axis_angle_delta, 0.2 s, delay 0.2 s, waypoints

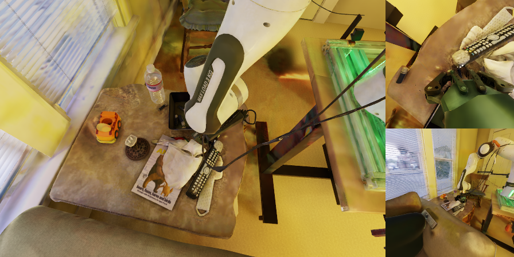R 451 77 17, -20 24 -95, 78 62 -1, 32. Camera 496 383 721, 4 -45 -89, -100 -9 0

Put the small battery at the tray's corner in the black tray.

position: 0.0 0.1 0.1; rotation: 0.57 -0.31 0.76 0.9; gripper: 3.2
